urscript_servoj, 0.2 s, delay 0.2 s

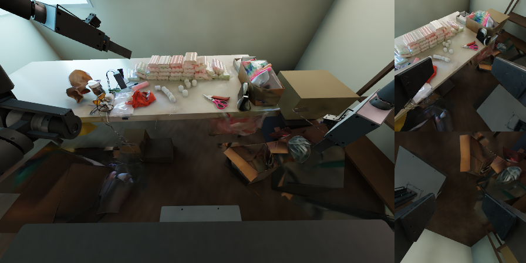R joints 62 57 99 94 -37 63 -23, 372 -409 253, 1 1 -100, 56 -83 -1, 63. L joints -166 -87 106 -94 -44 112 -6, 618 256 450, 58 -49 -65, -65 -76 0, 86. Torso joints 496. Base. Head 0 52. Camera 150 1 613, 61 1 -79, -1 -100 -2
servoj([1.0757, 1.0028, 1.7327, 1.6438, -0.6410, 1.1008, -0.4062]) # right
rq_move(67) # right
servoj([-2.8916, -1.5162, 1.8509, -1.6357, -0.7643, 1.9485, -0.1002]) # left
rq_move(0) # left
set_torso([0.496])
set_base([0.000, 0.000, 0.0000])
set_head([0.0001, 0.9066])

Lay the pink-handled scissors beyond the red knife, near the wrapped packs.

rq_move(69) # right
set_base([0.019, 0.008, 0.0048])
